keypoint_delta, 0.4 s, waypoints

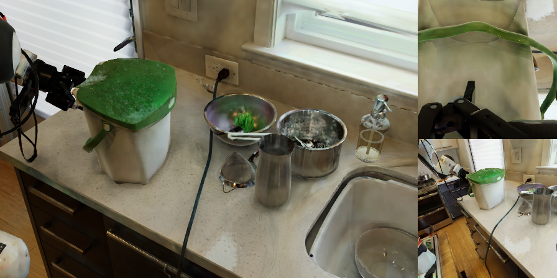R -300 692 1095, 88 47 -6, 7 -2 100, 83. Camera 836, 0 60 80, 100 0 0

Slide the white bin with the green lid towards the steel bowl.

R486492500497503496498508496
